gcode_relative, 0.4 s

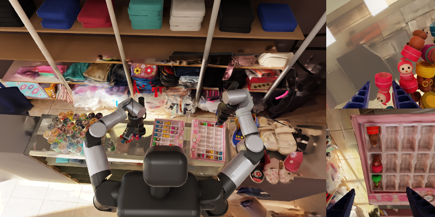R 480 -343 121, 7 7 -100, -99 15 -6, 69. L 403 161 20, -26 7 -96, 49 87 -7, 31. Camera -134 -30 1221, 54 2 -84, 1 -100 -1

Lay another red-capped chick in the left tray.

T1 G91 G1 X0.0 Y0.0 Z0.0 A0.0 B0.0 C0.0 S69.7
T2 G91 G1 X0.2 Y-0.2 Z0.9 A-0.1 B0.0 C0.4 S12.3
